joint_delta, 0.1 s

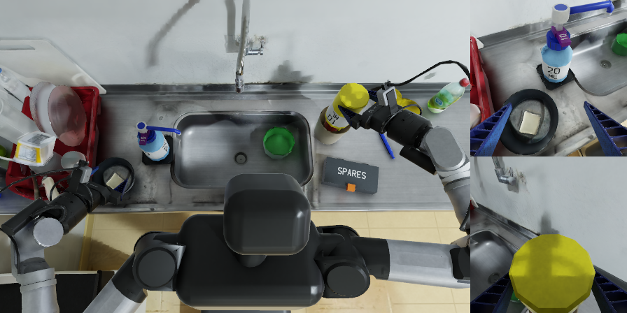R joints 43 -99 -49 -106 23 -33 27, 460 -330 386, 74 57 -36, 61 -79 -1, 88. L joints 64 51 69 -129 125 53 136, 247 416 302, 75 -32 -58, -39 -92 0, 103. Camera -18 29 1218, 33 0 -94, -1 -100 0

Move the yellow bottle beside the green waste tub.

R494501498501495502500459
